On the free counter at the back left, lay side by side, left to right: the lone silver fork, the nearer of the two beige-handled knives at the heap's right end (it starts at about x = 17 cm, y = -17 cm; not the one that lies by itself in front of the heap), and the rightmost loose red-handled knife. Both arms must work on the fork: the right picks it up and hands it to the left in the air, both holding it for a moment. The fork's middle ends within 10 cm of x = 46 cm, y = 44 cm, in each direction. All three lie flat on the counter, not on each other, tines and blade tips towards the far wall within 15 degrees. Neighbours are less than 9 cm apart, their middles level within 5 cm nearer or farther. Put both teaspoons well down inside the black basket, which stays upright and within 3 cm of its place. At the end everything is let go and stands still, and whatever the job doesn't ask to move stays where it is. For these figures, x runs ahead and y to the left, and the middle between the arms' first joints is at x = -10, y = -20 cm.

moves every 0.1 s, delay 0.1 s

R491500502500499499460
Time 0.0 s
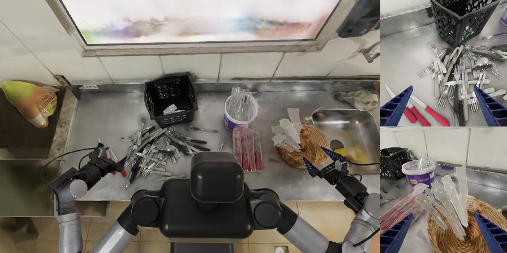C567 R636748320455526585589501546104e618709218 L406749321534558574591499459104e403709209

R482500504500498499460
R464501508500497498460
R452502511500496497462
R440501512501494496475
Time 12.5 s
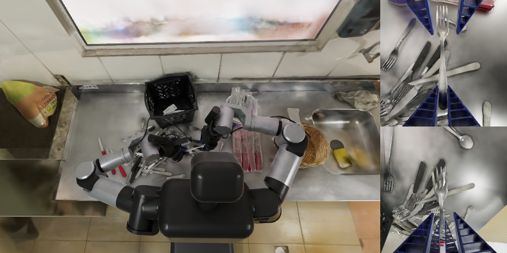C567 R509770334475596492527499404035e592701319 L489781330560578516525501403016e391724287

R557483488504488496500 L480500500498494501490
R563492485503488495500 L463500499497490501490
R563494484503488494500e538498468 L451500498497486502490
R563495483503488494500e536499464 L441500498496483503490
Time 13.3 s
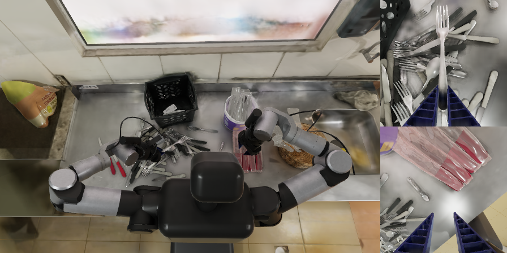C567 R560761323492600495559501419035e620691291 L455779330550582528556494417016e388682270

R554496485503490495500 L436502499495482503490
R540497489502493496500 L434500501495481503490
R527498492501496498500 L432499500495480503490
R512500496 L432500504497481503490
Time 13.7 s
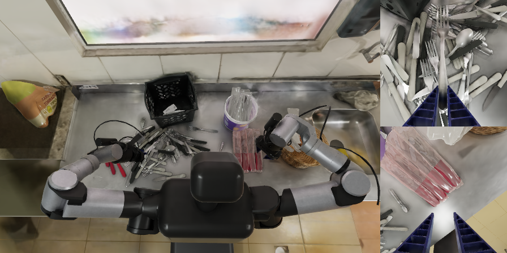C567 R580759318498600498569500428035e625684274 L429780329539586533575491435016e393671265

R503501498 L433501509498481502490e495506490
L435503517499481502490e491514496
L437504525501482502490
L442506533503483502490
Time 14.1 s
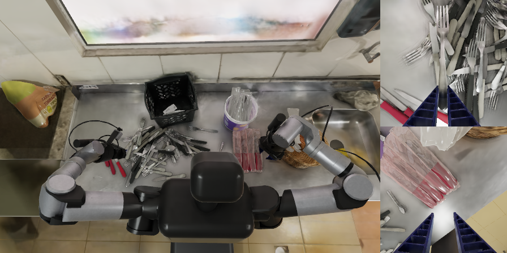C567 R582759317499600499570500428035e625683271 L402781335526588540590492458016e391673262

L445508539504483502490
L452509545506485502490
L456508549507487502490
L459508552508487501490
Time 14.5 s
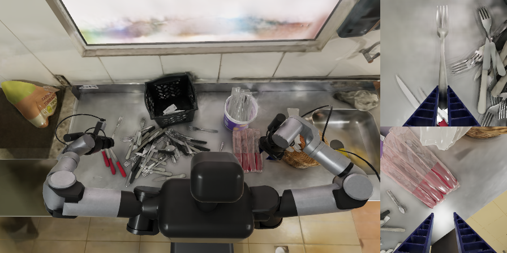C567 R582759317499600499570500428035e625683271 L381785352513586550598497479016e387685268

L459508554508487501490
L464510548508488502490
L469512543507490501490
L482521523504494500490
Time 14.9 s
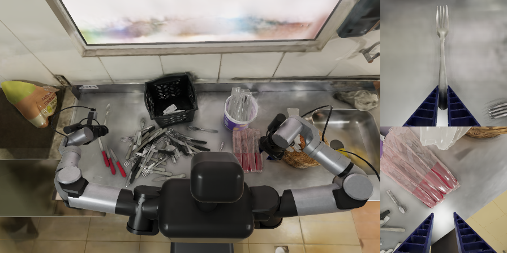C567 R582759317498600499570500428035e625683272 L366790372502580560600501496016e385703276

L493527508501497500490
L497523500
L499518499e502517501
L498507500501500500516e500511498
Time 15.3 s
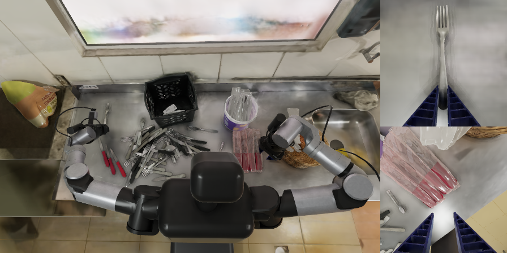C567 R582759317498600499570500428035e625683272 L363799376500579562600501499016e386712281

L501502500500500499516
L499499500500499500512
hold
hold
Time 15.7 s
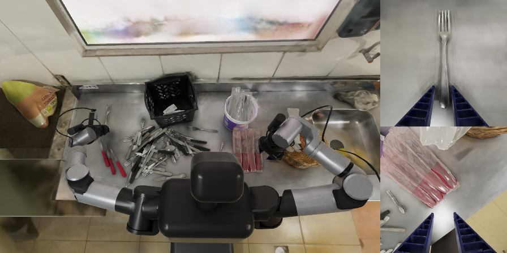C567 R582759317498600499570500428035e625683272 L363800377499578562600501500030e386714280

hold
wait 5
L501491497
L501481494
L514471490498499499500
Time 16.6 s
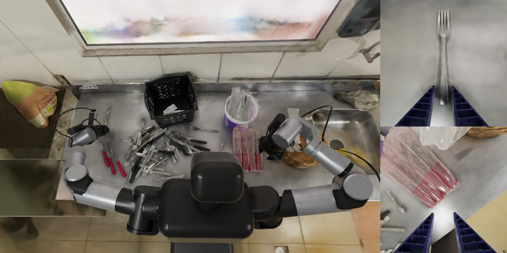C567 R582759317498600499570500428035e625683272 L363798375499579562600501500030e386711279

L528466485496498498500
L544471485494499498500
L554480485493498497500
L562482484492497496500
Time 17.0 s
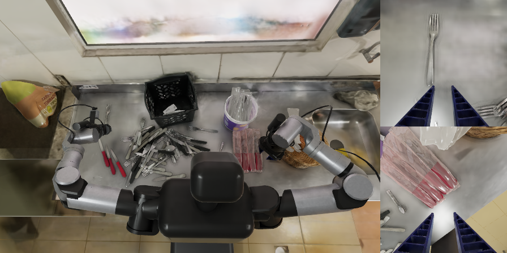C567 R582759317498600499570500428035e625683272 L374786369498583556600498506030e385697274

L563480482491497496500
L565478483491497496500
L564476485492497496500
L564476485492497496500
